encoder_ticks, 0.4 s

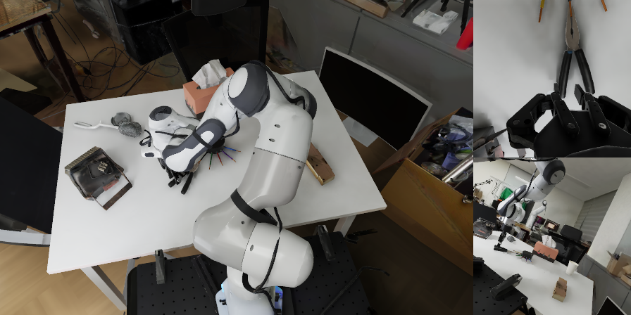R joints -26 54 47 -121 -68 142 -65, 470 231 36, -1 1 -100, -72 -70 0, 36. Camera -303 51 1146, 61 -4 -79, -7 -100 0
1747,2667,2580,666,1269,3666,1310,36

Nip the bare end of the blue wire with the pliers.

1781,2682,2545,692,1259,3678,1337,37
